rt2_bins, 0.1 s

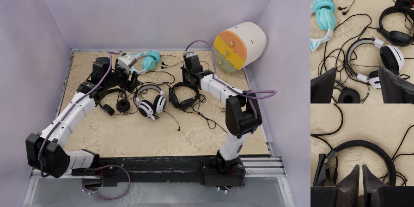R 441 -160 111, 68 6 -73, 12 -99 3, 5. L 348 109 255, 64 -63 -43, -70 -71 0, 64. Camera -161 15 954, 48 0 -88, -1 -100 0

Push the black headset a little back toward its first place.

0 129 130 120 129 129 129 241 128 128 128 128 128 128 75
